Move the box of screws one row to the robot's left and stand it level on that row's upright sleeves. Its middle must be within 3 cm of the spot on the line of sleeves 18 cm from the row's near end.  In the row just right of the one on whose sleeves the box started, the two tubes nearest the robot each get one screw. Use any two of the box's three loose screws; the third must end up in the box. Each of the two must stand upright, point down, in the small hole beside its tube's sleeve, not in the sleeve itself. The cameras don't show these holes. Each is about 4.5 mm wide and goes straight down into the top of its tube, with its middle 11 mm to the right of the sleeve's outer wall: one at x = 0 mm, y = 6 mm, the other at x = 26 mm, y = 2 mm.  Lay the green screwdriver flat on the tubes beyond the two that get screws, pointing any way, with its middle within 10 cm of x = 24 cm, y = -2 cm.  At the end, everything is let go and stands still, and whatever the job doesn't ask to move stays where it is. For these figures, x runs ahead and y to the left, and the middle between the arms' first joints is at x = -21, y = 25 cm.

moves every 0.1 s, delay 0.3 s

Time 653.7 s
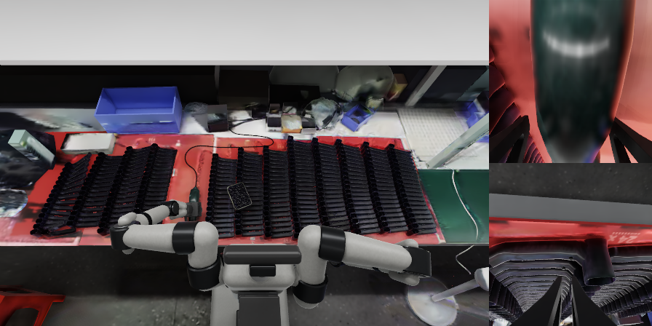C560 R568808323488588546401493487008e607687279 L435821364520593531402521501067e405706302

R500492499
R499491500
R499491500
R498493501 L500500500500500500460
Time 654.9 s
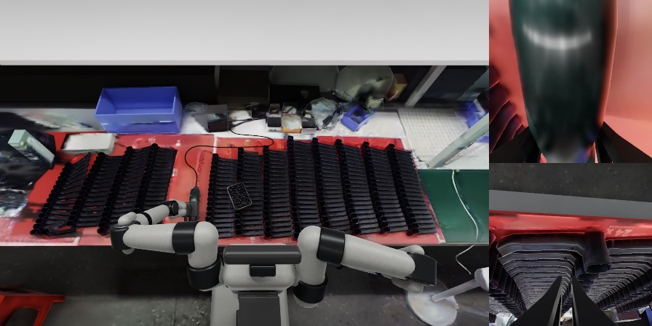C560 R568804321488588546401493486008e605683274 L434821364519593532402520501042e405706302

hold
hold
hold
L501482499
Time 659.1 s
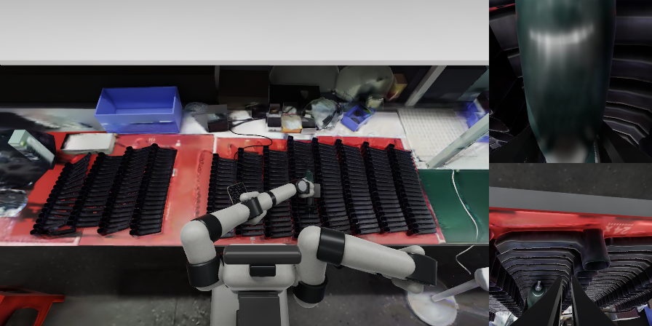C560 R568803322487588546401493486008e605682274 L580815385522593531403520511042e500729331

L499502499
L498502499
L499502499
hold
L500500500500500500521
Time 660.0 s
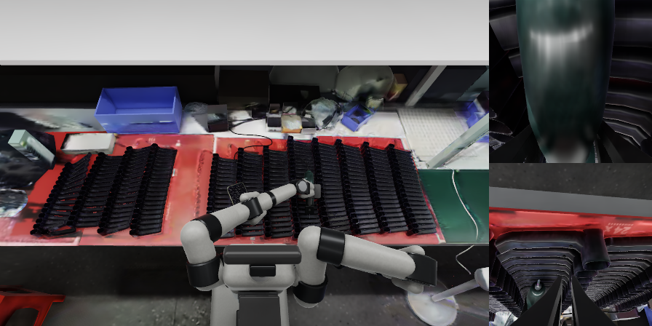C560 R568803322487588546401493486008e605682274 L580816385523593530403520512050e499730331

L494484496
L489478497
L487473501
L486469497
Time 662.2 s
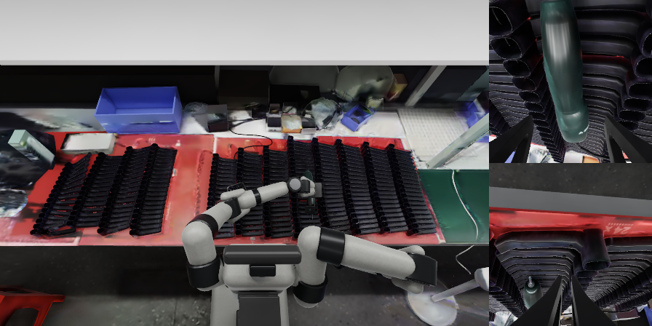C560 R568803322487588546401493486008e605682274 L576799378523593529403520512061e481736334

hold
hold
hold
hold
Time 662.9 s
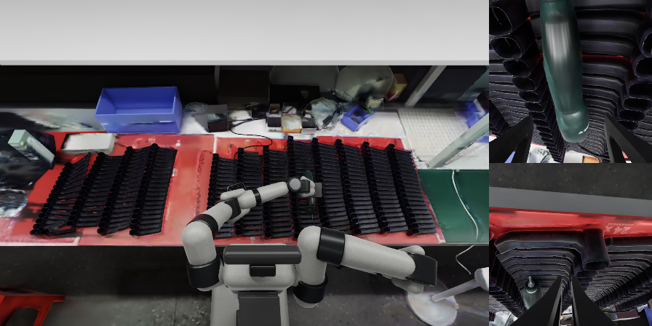C560 R568803322487588546401493486008e605682274 L576799378523593529403520512061e480736335

done
